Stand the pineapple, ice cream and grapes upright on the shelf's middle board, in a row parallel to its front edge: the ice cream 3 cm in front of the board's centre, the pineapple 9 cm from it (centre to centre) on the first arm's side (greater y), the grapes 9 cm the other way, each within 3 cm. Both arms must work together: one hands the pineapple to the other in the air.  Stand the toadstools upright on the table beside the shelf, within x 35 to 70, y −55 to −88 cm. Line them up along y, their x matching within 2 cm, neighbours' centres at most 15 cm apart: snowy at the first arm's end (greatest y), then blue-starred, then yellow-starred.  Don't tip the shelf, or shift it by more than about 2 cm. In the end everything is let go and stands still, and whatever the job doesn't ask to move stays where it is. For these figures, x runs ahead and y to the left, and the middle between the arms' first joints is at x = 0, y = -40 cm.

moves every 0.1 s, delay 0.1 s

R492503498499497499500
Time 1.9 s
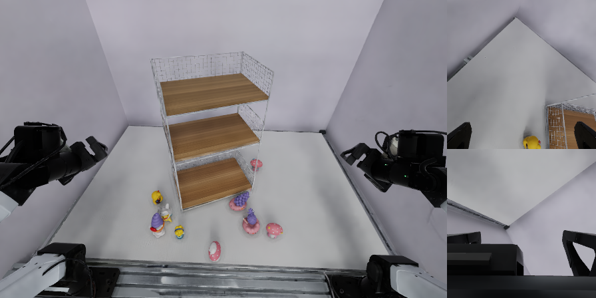C542 R608609361496561579421450535098 L407606360492557582581456538097

R485506495499494497500
R472511491498488495500
R466515488497485493500
R474512490497489493500
R474510489498489492500
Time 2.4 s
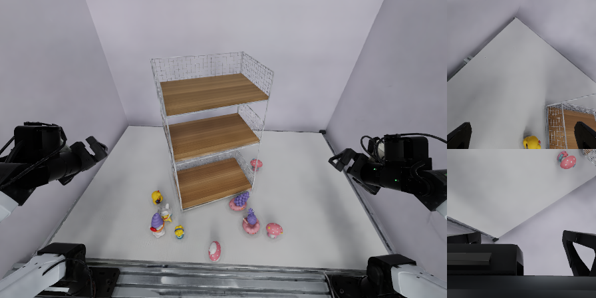C542 R597613359486564575415453524098 L407606360492557582581456538097

R474511489499489492500
R475513489499489492500
R473515488498488491495
R472513489499488491495
R474512491499489491500
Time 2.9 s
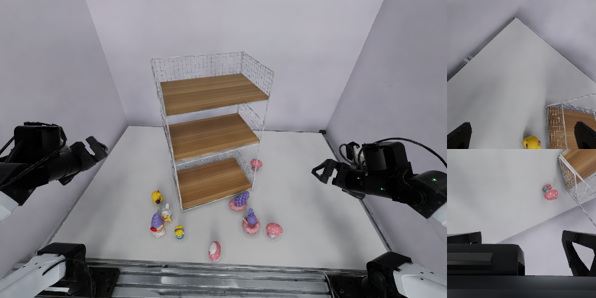C542 R584617354476568570409459509096 L407606360492557582581456538097

R472514490499488491500
R472516490499488491500
R474513491500489492500
R471512490502488493495
R470510491503488493495
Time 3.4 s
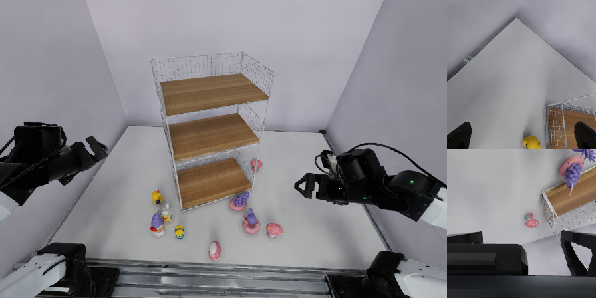C542 R571624347469574560406468491093 L407606360492557582581456538097

R470508491504489494500
R468508491504488494500
R468509490504488494500
R469508490505488495500
R467508489505487495500
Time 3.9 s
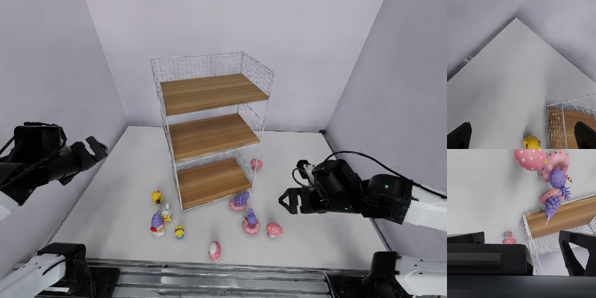C542 R558629341464577552407476472090 L407606360492557582581456538097

R466508488506487496500
R466508488506487496500
R465507486506487496500
R464506486507487497500
R463505486507487498500
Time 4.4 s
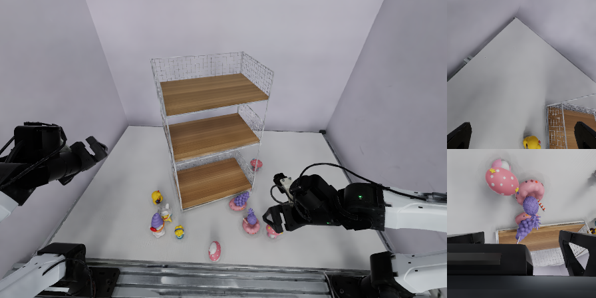C542 R545636332460580545413483454090 L407606360492557582581456538097

R461502486507487499500
R459500487507486499500
R458497488508486500500
R455496487508486501500
R454497485508485501500
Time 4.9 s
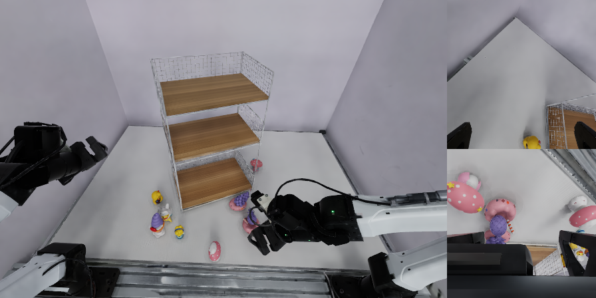C542 R533643323458583537424490436090 L407606360492557582581456538097

R455497485507486501500
R456496486507486501500
R460495488506487501500
R463494489506489502500
R468494490505490502500
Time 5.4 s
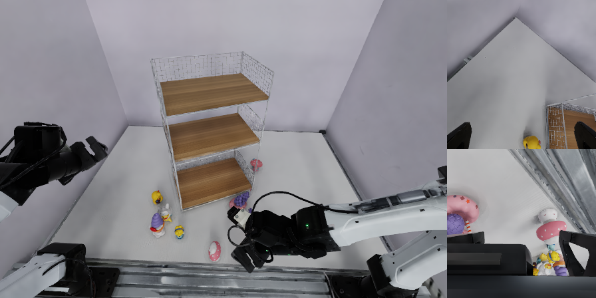C542 R520648315455584532437496423090 L407606360492557582581456538097

R473493492504492502500
R477493494504493503500
R479492496503494503500
R480492495503495503500
R480491495502495503500
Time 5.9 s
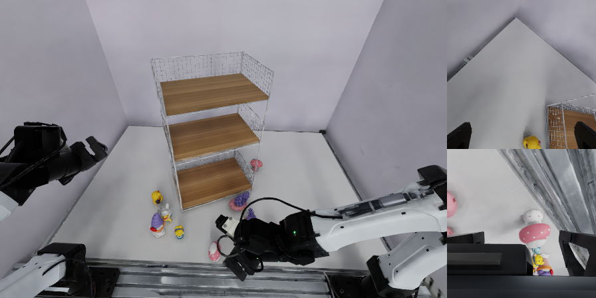C542 R514650312454584530444499417090 L407606360492557582581456538097

R480491495502495503500
R481491495502496503500
R482492495502496503500
R484492496501497503500
R487491498501498503500
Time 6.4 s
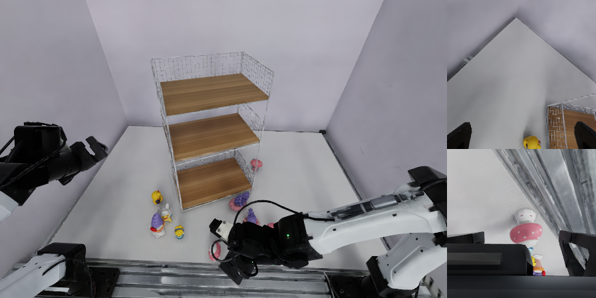C542 R511651310454584529447500415090 L407606360492557582581456538097

R488490500501498504500
R489489500501499504500
R490490500501499504500
R490490500501499504500
R491491500501499503500
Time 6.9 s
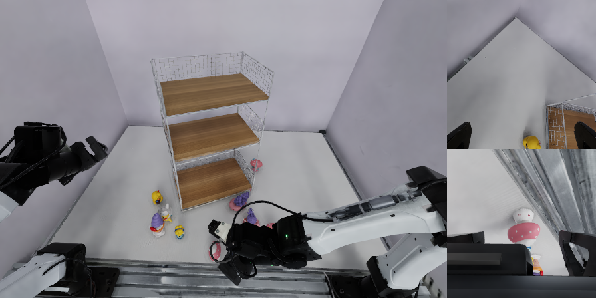C542 R510650310453584529448500415090 L407606360492557582581456538097

R493493500
R496496500
hold
hold
hold
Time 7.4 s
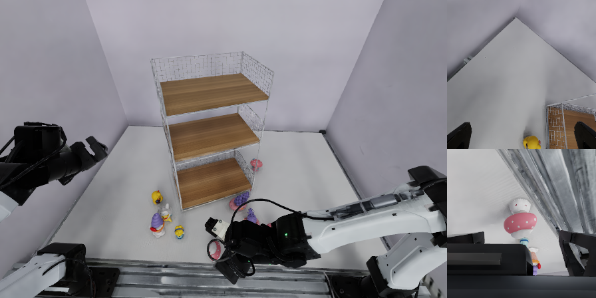C542 R507648310451582529449500414090 L407606360492557582581456538097

R491508503500500502500
R482515506500499504500
R478524510500499503500
R478529512
R482523514500501502500
R486517514500502501500
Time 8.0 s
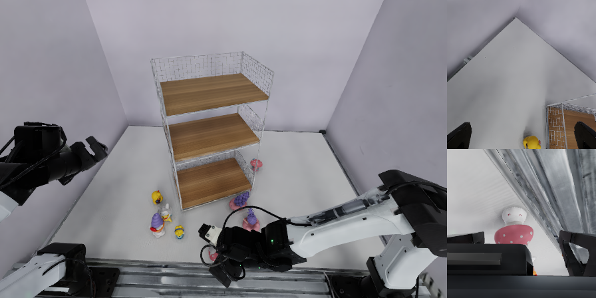C542 R503657311451582528451500413090 L407606360492557582581456538097

R491508511
R494503508
R498500507500501501488
R500501507500501501488
R501501507499501500492
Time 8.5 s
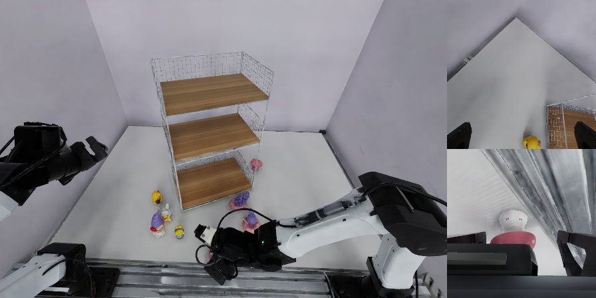C542 R500661312450582529450500413082 L407606360492557582581456538097

R501502507
R501502506
R501502505
R501501504500502500460
R501500503500501500460
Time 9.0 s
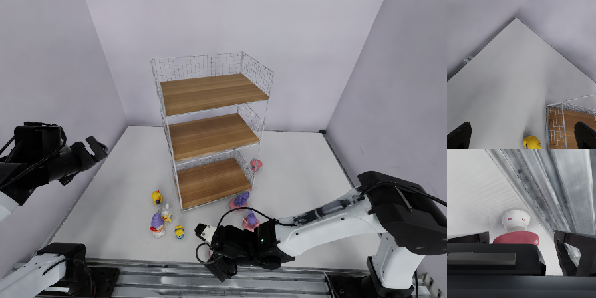C542 R500661314450582528450500413071 L407606360492557582581456538097

R500499502500501500460
R500500501500501500460
R500500501500501500460
R500500500500500500460
R500499500
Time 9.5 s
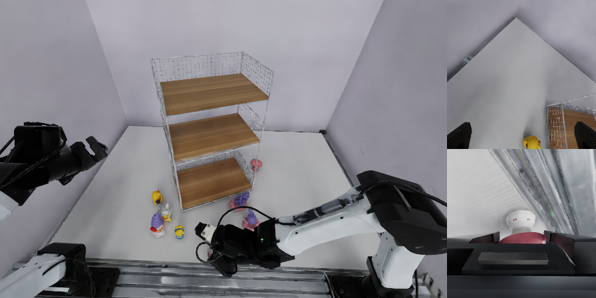C542 R500661314451582529450500414053 L407606360492557582581456538097

R500497500
R500487500
R501478500
R502468500
R503460500
R503458499
R503460499
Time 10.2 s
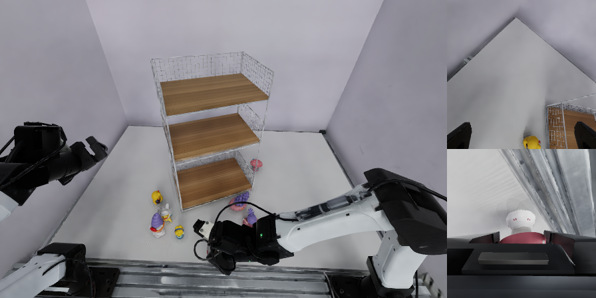C542 R499656314452583528450500414053 L407606360492557582581456538097

R505473499
R507485499
R507490498
R505490499
R503489499
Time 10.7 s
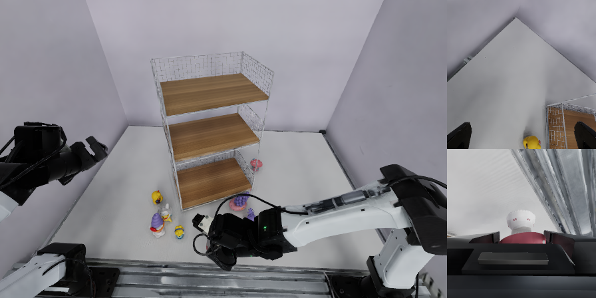C542 R499650314452583528450500414053 L407606360492557582581456538097

R502488499
R502489499
R501491499
R501496499
R501501499
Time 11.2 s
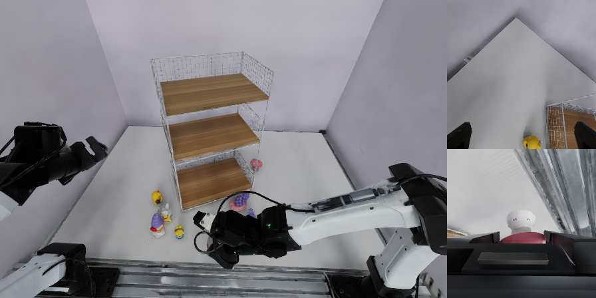C542 R500647314450582529449499414053 L407606360492557582581456538097

R501504499
R501504499
R501504499
R501503499
R501503500
R501503500
R501503500
R501503500
R501503500
R510500504
R519498508500501499490
R532494514
R538485520499502501490
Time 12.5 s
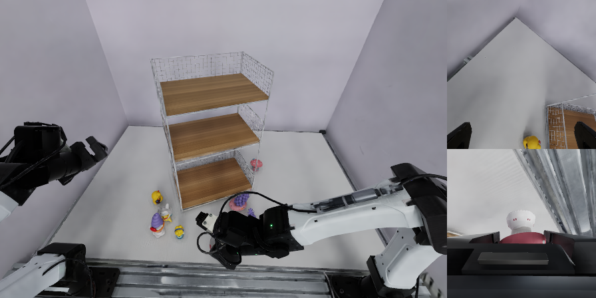C542 R503648315452583529449500414053 L407606360492557582581456538097

R538480521
R538481520
R539487518499499499490
R542492518499499498490
R531496512499498497490
